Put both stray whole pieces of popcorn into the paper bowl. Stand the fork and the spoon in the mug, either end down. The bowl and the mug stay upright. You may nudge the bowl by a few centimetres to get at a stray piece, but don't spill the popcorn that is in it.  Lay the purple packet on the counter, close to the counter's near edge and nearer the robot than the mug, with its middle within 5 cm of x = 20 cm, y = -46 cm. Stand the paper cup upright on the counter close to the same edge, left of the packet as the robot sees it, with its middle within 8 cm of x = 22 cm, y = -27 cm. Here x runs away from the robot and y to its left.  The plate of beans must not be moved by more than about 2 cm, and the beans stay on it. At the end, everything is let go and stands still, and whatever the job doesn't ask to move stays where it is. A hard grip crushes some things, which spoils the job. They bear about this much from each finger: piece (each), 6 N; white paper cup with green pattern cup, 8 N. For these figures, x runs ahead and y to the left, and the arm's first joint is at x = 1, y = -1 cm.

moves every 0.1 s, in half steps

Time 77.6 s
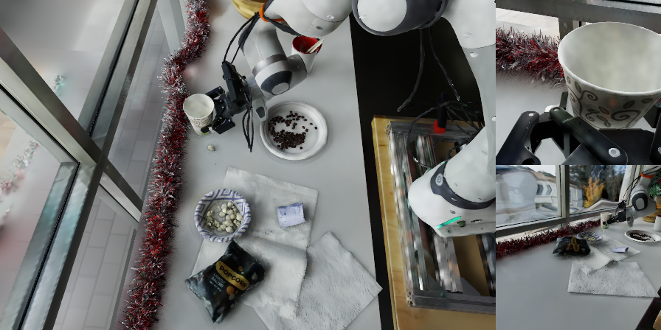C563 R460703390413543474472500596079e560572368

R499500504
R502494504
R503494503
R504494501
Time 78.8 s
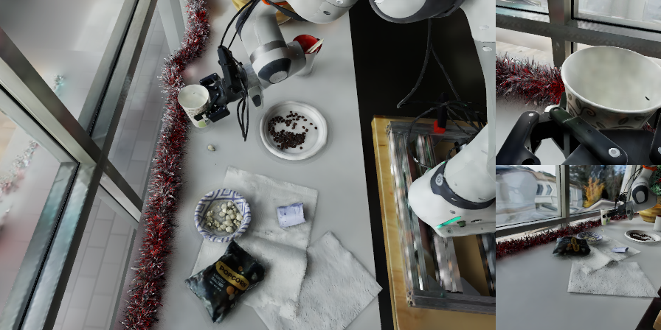C563 R457690393412541476474498596079e563565366

R522492480497496494500
R518498484
R510496493
R503494497
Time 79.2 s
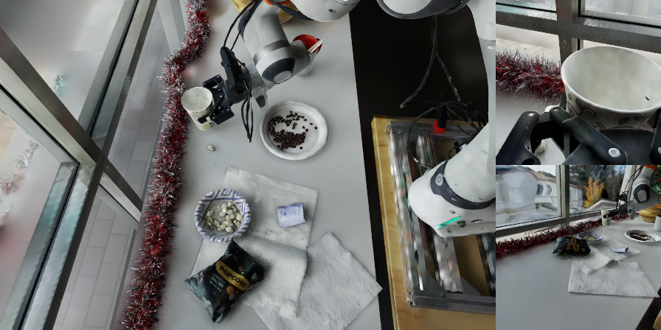C563 R460690391413543475472500596079e564563365

R499494501
R497496503
R497500503
R497504503
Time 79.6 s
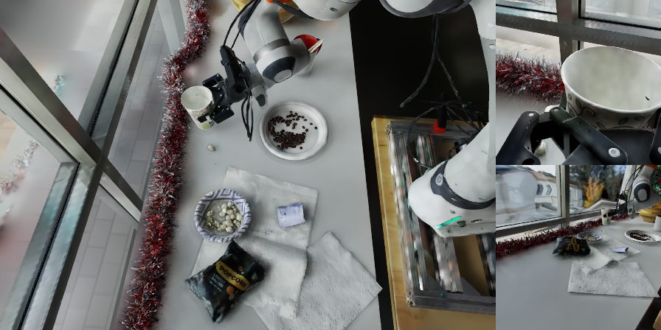C563 R460689391413543475472500596079e565563365

R499504501
R499504501
R497504500
R497504500
R497504500
R497502500
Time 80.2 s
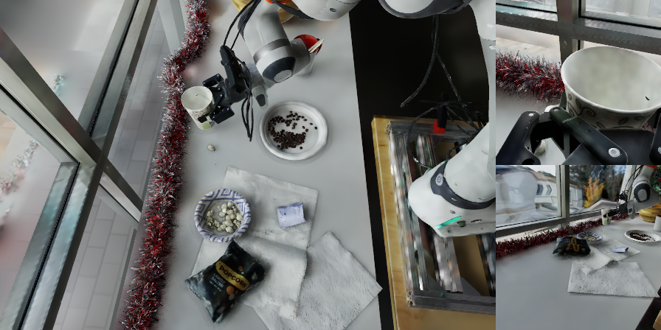C563 R460689391413543475472500596079e565563365

R497502503
R497502503
R497502503
R497502503
R496502502
R496502502
R496502502
R496502502
R526494505500494500500
R555488505500490500500
R555486505499490501500
R575476505497488503500
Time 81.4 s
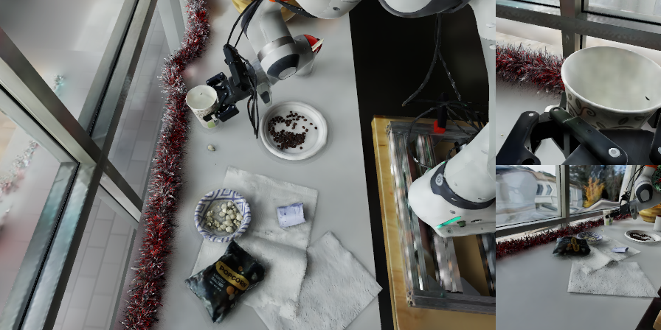C563 R464691393415544472468500595079e565562366

R591468500497486503500
R606460498497484503500
R586458496497488503500
R589458493497488503500
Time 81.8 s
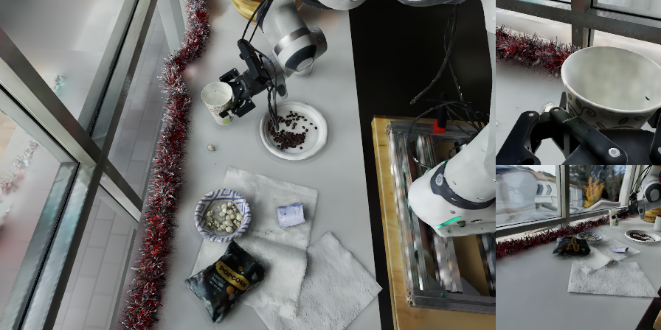C563 R476689395417544466462500593079e569560368

R593458489497486503500
R604460488497482503500
R585464489499488504500
R589464493497488506500
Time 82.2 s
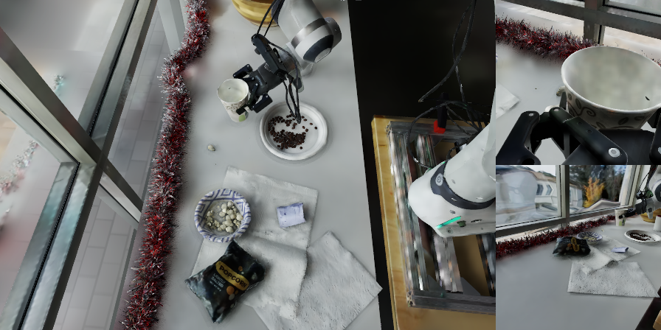C563 R487687396420544460456501590079e574556369

R592466490499486504500
R603466490499482504500
R583468490500486506500
R585468492499486507500
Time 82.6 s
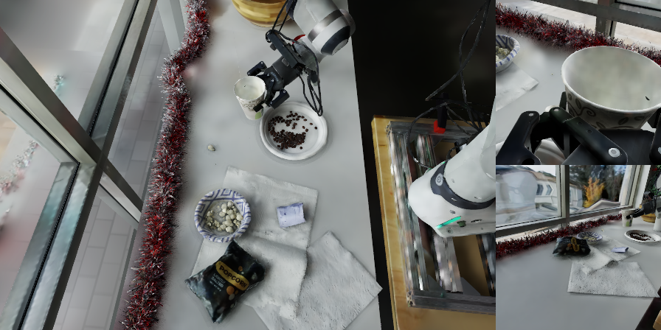C563 R499686397423545454450502586079e577555371

R589470490500486508500
R600474490502482507500
R580474490503488508500
R583474493503486508500
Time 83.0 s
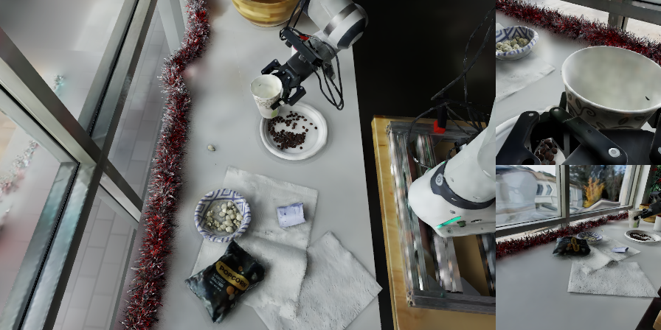C563 R510686398426545449445503583079e580554372

R587472492502484510500
R599474491500482508500
R578474491500488508500
R580476493500488508500
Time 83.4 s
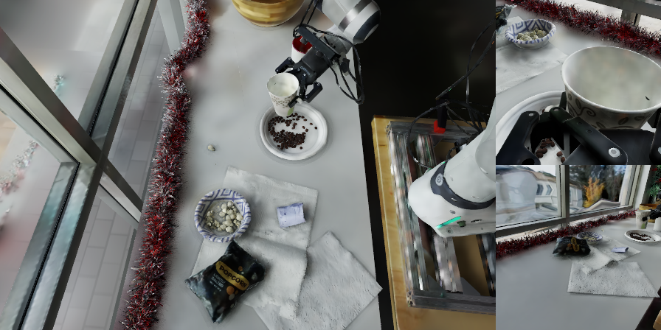C563 R523685399430545444439503579079e584553375

R583478490502486510500
R594480490502482510500
R575480491502486510500
R578482493502486510500
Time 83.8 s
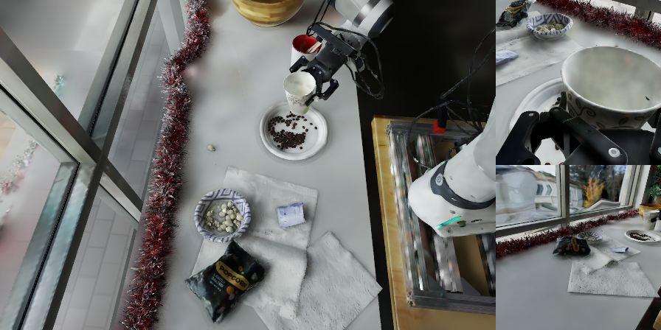C563 R535685400434545440433503575079e587553377

R580486493499484510500
R592490493499482510500
R571492498499486510500
R572498502500486511500
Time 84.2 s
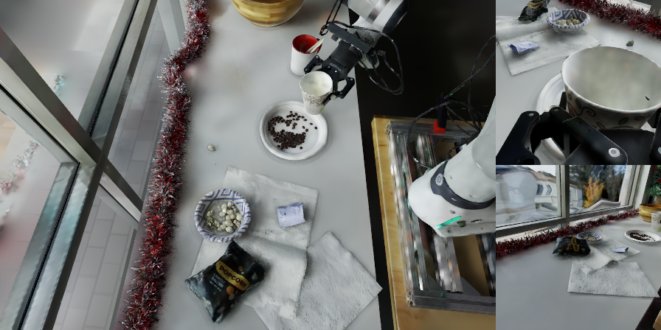C563 R546685400438545436429503570080e590553378

R577502503500484511500
R588508503499480510500
R569504502499486510500
R571508504499486510500
